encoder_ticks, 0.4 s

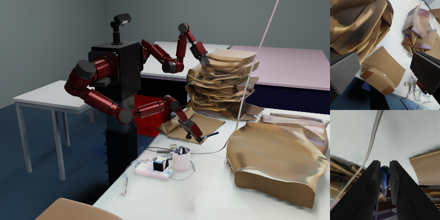R joints 144 -109 51 47 20 -65 -3, 559 -112 79, 44 35 -83, -69 72 -5, 12. L joints -151 -114 94 -114 30 141 -27, 463 400 419, 55 -1 -84, 49 -81 33, 78. Camera 936 -1742 866, -32 88 -34, 94 34 0
3682,807,2627,2581,2271,1307,2014,12,327,748,3116,751,2394,3655,1740,78

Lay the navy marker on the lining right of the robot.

3711,811,2613,2510,2350,1333,2198,0,327,748,3116,751,2394,3655,1740,78
